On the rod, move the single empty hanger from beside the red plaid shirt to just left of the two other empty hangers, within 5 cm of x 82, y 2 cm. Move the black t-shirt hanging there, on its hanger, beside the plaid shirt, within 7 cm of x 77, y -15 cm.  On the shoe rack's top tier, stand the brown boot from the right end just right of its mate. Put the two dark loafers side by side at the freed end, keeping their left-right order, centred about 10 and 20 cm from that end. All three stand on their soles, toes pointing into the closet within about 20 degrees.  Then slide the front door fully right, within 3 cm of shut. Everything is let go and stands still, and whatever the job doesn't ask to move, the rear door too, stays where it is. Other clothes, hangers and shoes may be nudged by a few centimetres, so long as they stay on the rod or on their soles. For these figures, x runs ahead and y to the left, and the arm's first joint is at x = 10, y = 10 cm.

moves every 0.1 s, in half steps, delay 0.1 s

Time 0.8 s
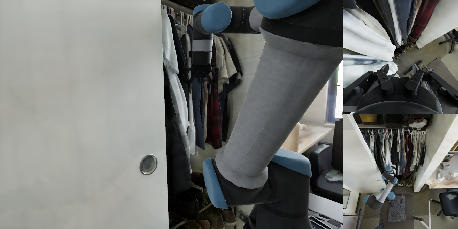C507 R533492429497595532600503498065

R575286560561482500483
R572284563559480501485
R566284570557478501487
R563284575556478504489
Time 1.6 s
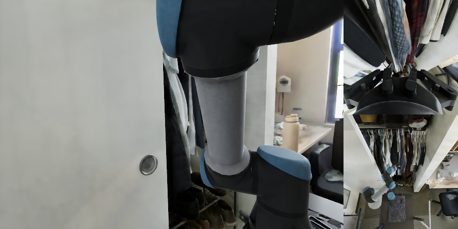C507 R547444445487572568599503516043

R546290595547472510490
R546290595545472511491
R544294595545472511490
R542298596543472512491
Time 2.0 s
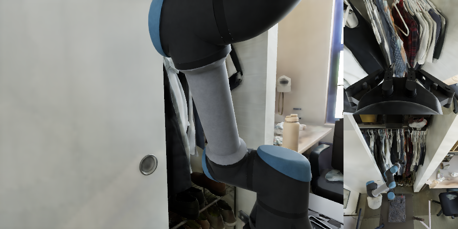C507 R552418456475556579596503528034

R529316606539470511492
R515336615537468512493
R492368635530466509495
R472396651524462509500
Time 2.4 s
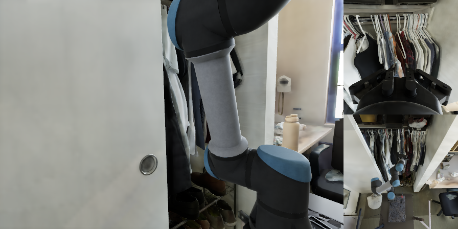C507 R556396469463541583592501540025

R458424653519464509500
R448446650513464508500
R453464624511472507500
R459476597506478505500
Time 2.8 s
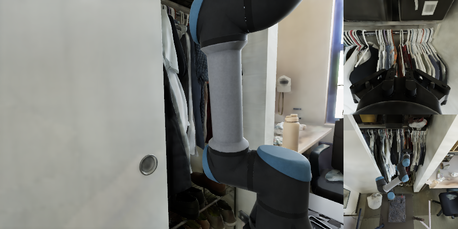C507 R552385487450532580585500553023

R472488563503486503500
R483494539503492501500
R490498522
R495500510
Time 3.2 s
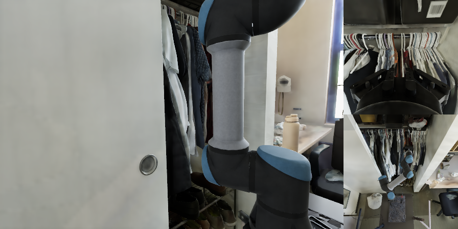C507 R548382496444530577581500559023

R497500505
hold
hold
hold
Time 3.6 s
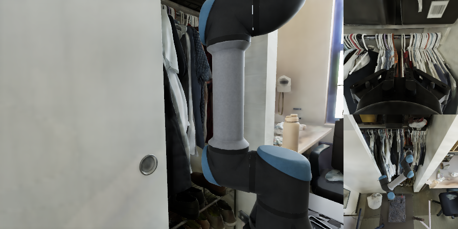C507 R548382497443529577580500559023

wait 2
R496506508498498501500
R492512515497498499500
R480530538492498496500
R467544556489498493500
R453562579486498490500
R444574597484496488500
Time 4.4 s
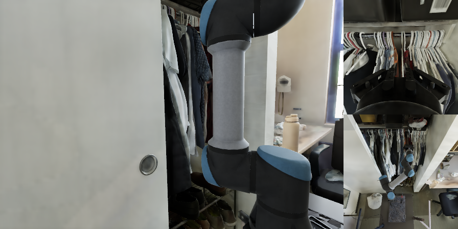C507 R546385500443532576580500560023

R442574598486496488500
R445572593486496488500
R453558577489498491500
R459548563492498494500
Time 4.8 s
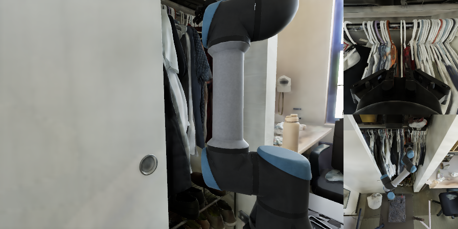C507 R539394511443539572579500562023

R464538553494500495500
R468530546
R473526540
R475522535
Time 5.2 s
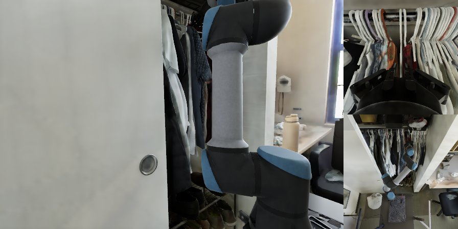C507 R534399519444542571578500562023

R483516526500500500491
R489510518500500500491
R493506511500500500478
R498504507500500500478
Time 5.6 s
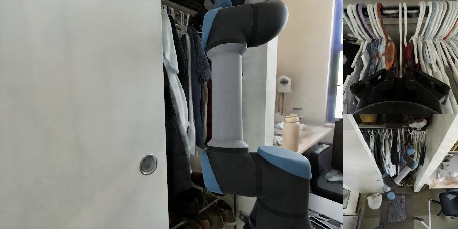C507 R532401522444542571578500562015

R497504505500500500485
R499504504500500500487
R498498507503500501494
R496492508503500503494
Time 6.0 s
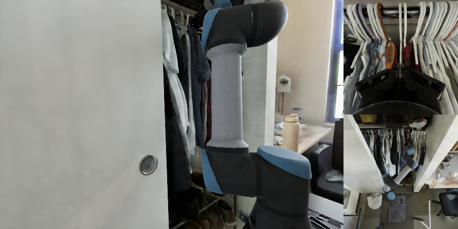C507 R532400522444542571578500562006

R495486510506500505494
R493480511506500505494
R494482508506500505494
R495486506
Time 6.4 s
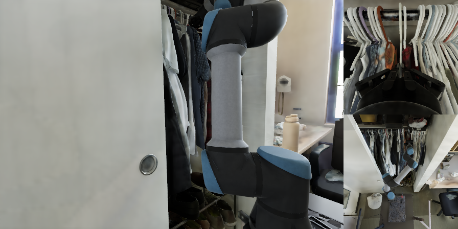C507 R531399523443540572578500562006

R499492503
R500496500
R500498500
hold
